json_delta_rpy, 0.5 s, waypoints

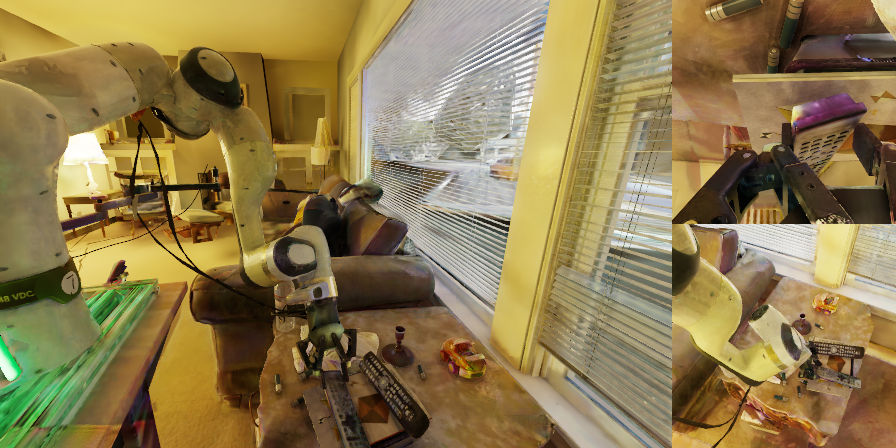R 476 -7 92, 6 -56 -83, 100 10 1, 49. Camera 346 -469 579, 26 93 -27, 96 -26 2

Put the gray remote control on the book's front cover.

{"arm": {"position": {"x": 14.9, "y": 5.2, "z": -11.0}, "rotation": {"roll": 0.8, "pitch": -1.5, "yaw": 0.4}, "grip": 0.11}}
